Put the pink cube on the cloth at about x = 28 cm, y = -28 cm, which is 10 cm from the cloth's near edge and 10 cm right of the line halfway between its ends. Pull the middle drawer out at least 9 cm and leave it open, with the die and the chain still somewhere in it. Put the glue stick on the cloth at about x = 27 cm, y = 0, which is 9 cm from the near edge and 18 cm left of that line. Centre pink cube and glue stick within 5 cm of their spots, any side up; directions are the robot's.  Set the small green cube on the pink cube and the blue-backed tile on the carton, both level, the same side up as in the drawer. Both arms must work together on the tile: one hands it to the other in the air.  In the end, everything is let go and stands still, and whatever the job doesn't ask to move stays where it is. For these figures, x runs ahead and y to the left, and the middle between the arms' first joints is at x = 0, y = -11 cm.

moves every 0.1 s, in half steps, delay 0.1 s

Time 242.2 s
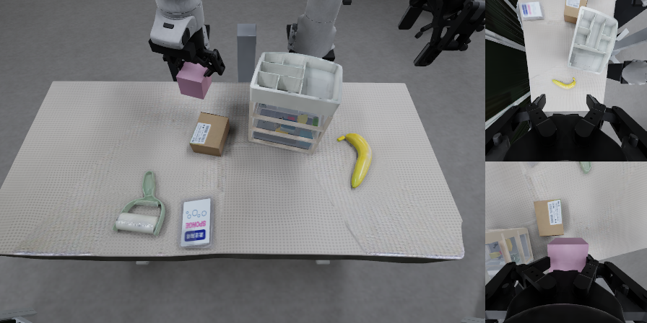C563 R468623380499600504403498526070e445497474 L571567341500600499503501600085e570496461

R485624534492446496490
R492606514494462498490
R500594498494474498490
R506578488494484498490
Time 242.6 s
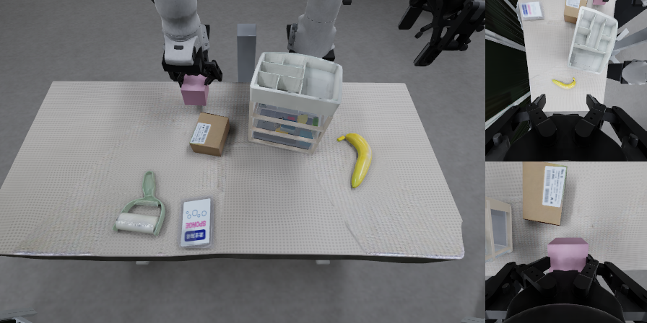C563 R465641388500600503400499505070e446496465 L571567341500600499503501600085e570496461

R508568482494488498490
R508552480494490498490
R506542480494490498490
R506526478494490500490
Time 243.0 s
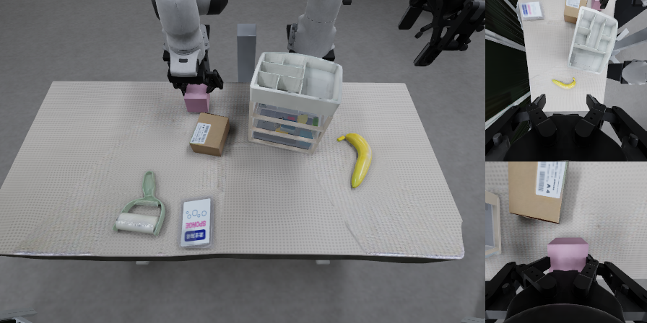C563 R465650389500600503400500503070e448497453 L571567341500600499503501600085e570496461

R508514476494492500490
R508506474494492498490
R508502474492494498490
R508502474492494498490
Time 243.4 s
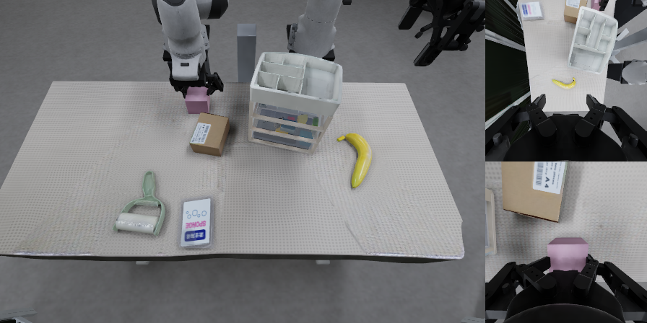C563 R465653389499600504400499501070e449497449 L571567341500600499503501600085e570496461

R508502476494494498490
R506502482496494498490
R506502488
R504502492
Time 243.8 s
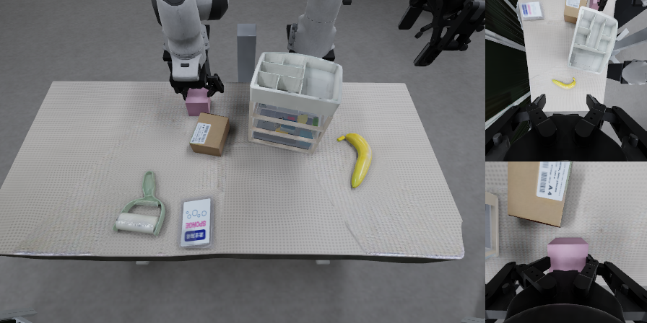C563 R465653387500600501400500500070e449497448 L571567341500600499503501600085e570496461

hold
hold
hold
hold
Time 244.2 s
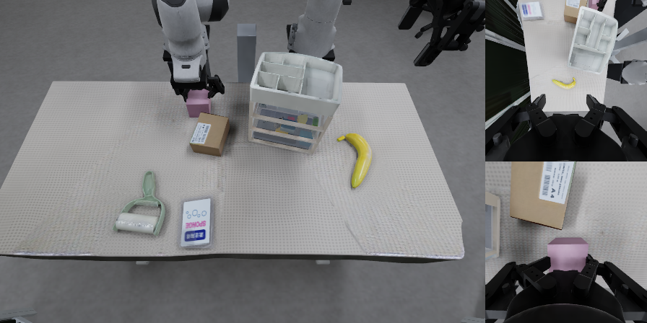C563 R466653386500600501400500498070e449497447 L571567341500600499503501600085e570496461

hold
R498500502500502500515
R498500502500502500515
R498500502500502500515
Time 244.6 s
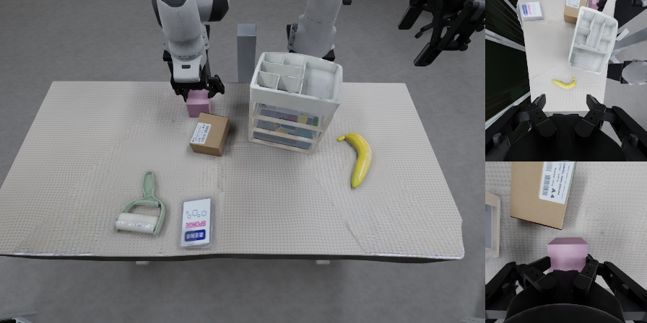C563 R466653386500600501400500498073e449497447 L571567341500600499503501600085e570496461

R500500502500502500508
hold
hold
hold
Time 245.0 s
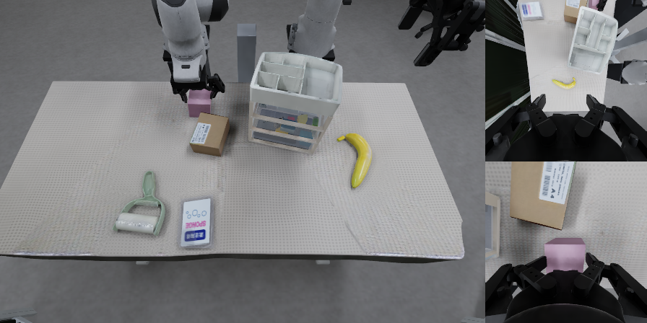C563 R466653386500600501400500498085e449497447 L571567341500600499503501600085e570496461

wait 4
R500488502
R500476502
R500440500
R502404500
R522372480496504484500
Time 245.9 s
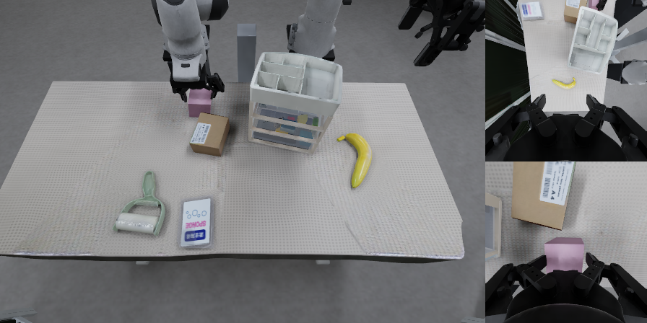C563 R466651386500600501400500499085e448497451 L571567341500600499503501600085e570496461

R539350457492508468500
R561342439487510452500
R575340429487510440500
R583364431487510434500
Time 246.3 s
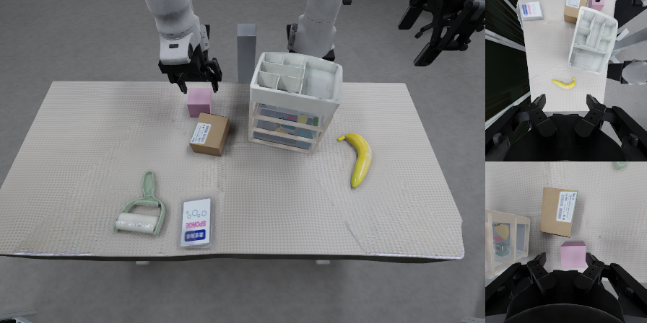C563 R471633378514599496401515506085e441496466 L571567341500600499503501600085e570496461

R585386435489510430500
R581434453491508430500
R579474465493506430500
R572526483493506432500
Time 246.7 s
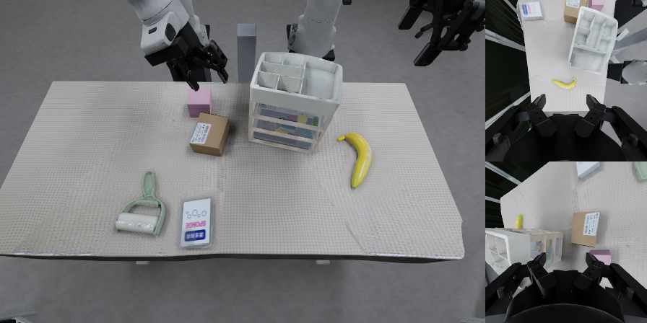C563 R483618369547587487414548513085e433497469 L571567341500600499503501600085e570496461

R562564491493506438500
R548584497493504450500
R538588495491502458500e600500372
R528566486492500472500
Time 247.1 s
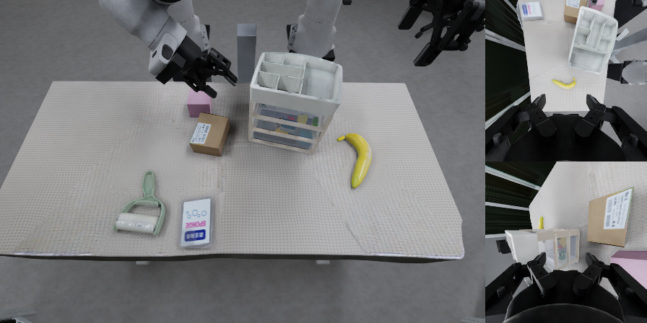C563 R491626371571568482435573518085e432497457 L571567341500600499503501600085e570496461

R522546480490498480500
R518522476492496488500
R518502476492494492500
R516490478492494492500
